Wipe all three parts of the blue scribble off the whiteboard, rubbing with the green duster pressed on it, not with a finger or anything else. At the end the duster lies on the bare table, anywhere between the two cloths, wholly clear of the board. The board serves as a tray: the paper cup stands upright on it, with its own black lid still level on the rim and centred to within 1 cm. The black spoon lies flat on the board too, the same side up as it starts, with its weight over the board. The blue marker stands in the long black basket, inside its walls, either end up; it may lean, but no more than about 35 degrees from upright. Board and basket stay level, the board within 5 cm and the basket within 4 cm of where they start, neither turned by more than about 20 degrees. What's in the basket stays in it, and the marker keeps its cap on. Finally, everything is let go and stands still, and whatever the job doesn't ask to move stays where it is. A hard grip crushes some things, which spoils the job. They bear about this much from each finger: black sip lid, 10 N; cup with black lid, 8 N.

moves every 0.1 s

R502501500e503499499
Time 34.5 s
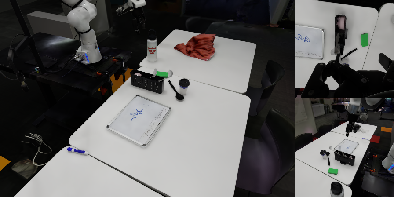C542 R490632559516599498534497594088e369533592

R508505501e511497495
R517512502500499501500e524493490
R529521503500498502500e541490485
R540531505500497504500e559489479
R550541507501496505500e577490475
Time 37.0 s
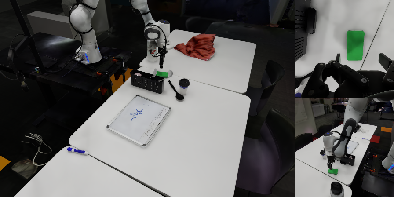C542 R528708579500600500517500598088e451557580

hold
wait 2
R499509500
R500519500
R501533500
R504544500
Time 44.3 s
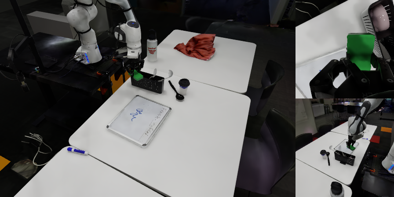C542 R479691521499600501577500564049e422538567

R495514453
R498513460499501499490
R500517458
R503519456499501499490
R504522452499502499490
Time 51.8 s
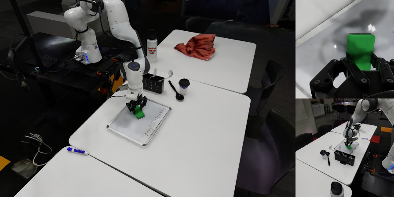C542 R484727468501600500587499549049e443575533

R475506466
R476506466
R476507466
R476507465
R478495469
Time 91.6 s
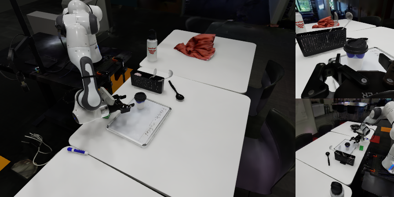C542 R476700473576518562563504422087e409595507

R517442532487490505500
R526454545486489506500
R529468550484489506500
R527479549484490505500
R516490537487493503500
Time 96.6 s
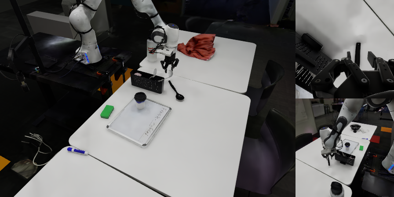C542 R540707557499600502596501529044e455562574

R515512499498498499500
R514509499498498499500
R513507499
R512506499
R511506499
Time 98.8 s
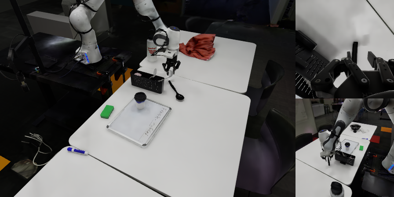C542 R543713557499600500595501530044e459568575

R500548497
R503549496
R506543496
R508537497
R509526497
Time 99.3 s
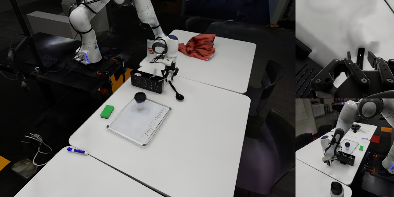C542 R541727556499600499595502531044e464577574

R508516498
R508509498
R506506498
R505505499
R504506499
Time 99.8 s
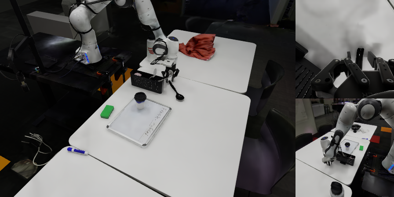C542 R543729556499600499595501531044e465579574

R503506500
R502505501
R502503502502500500460
R501501502501499500460
R500499501501499500460
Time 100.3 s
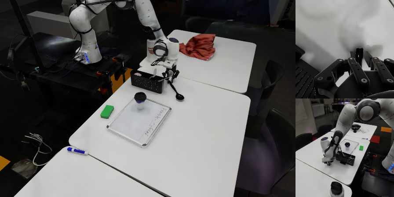C542 R543730555500600500596500530026e466581573

R499498501500499500469
R498498501500499500479
R498498500500499500484
R498489500500500500484
R498479500500500500484
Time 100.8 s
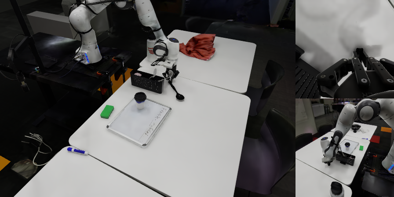C542 R544730555500600500595500531016e465580573

R498469500
R496462501
R492468501
R489477501
R488486501
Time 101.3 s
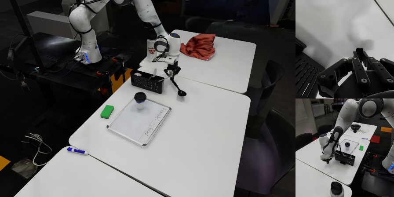C542 R546722555501600500595499531016e463575573

R488492501
R490495500
R494496500
R498497499
R501498499
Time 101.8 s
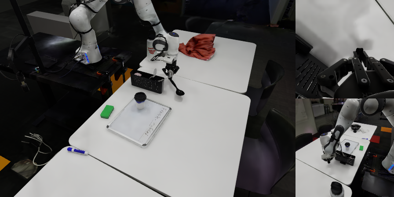C542 R543720556500600501595500530016e462573574

R502499499
R502500500
R502501500
R502501500
hold
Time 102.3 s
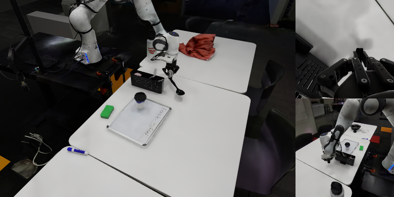C542 R543720556500600500595500531016e462573574

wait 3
R502501500
R509494497500504500490
R517486493500508500490
R529471487500515500490
R538459482500521500490
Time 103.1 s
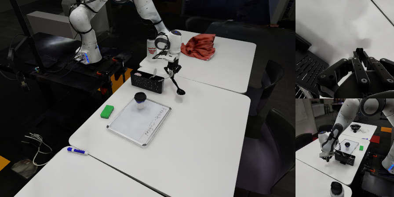C542 R547715553500600500597500523016e462572574

R544451476500525500490
R547447472500527500490
R546449466499527500490
R545454461499527500490
R537467458499523500490
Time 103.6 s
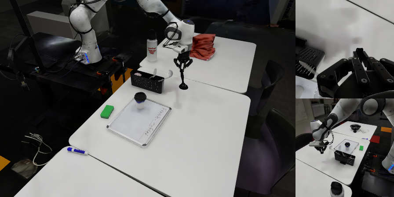C542 R562693542500600501600500492016e462572574

R531481455499519500490
R527492454499516500490
R520503465500512500490
R512512463500508500490
R506518459500504500490
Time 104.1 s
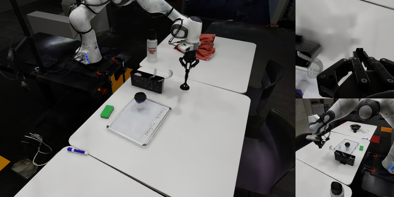C542 R568687529500600501598500478016e464578569

R502521452
R502518462
R497520462
R493522463500498500490
R489525460500497500490
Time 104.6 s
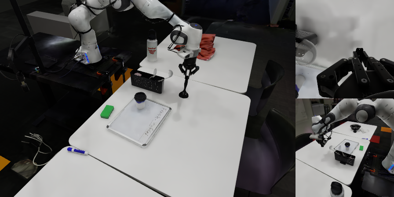C542 R566692516499600500597501477016e464583563

R492522468
R489523467
R486524466
R483526462
R486522469
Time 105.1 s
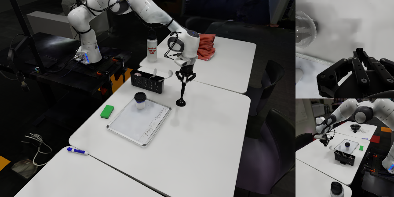C542 R560698505497600501598503479016e464586558

R481523469499502497490
R476524471499504497490
R470525469499505498490
R475520476499504498490
R472519478499505498490
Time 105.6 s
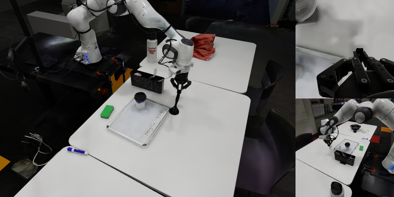C542 R552705495498600500597502474016e462587554

R469519479500506498490
R462520478500508499490
R469514483500506499490
R466513484500507498490
R464512485499508498490
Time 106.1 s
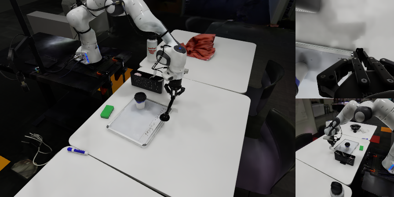C542 R541711487498600501594502466016e461586551

R458514484499509498490
R465511488500507499490
R464513488500508499490
R465514487500508498490
R464515487499509498490
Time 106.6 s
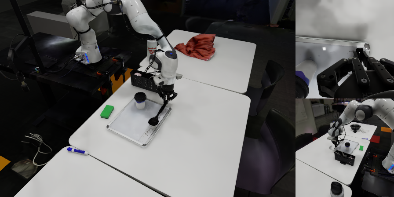C542 R529716481498600501590502457016e459584549

R473511491499506498490
R478513493499505498490
R483513495499504498490
R485514496500503498490
R486515496500503499490
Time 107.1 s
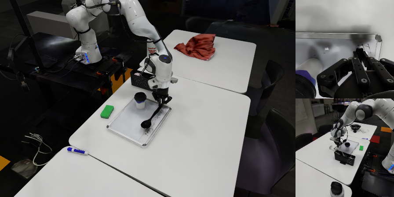C542 R522721479498600501587502451016e458584547

R490512496
R494514496
R497515497
R498517497
R499518497
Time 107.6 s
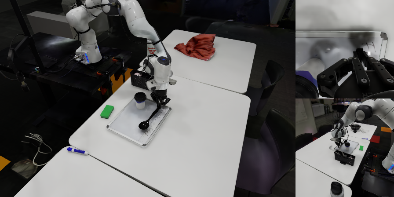C542 R520723479497600501587503450016e458585547

R500519497
R501517497
R503514497499500497490
R503511496499500497490
R504509496499500497490
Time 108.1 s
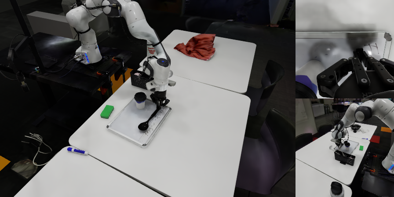C542 R519726479497600501587503450016e458587546

R503508496
R503508496
R502508496
R501506497
R501503498
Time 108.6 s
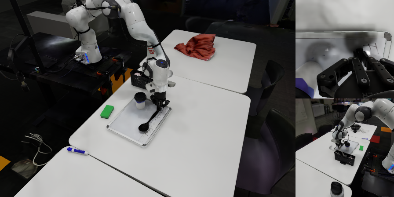C542 R520727478500600500587500450016e458588545

R501502499
hold
hold
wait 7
R500501500500500500526
R500501500500500500526
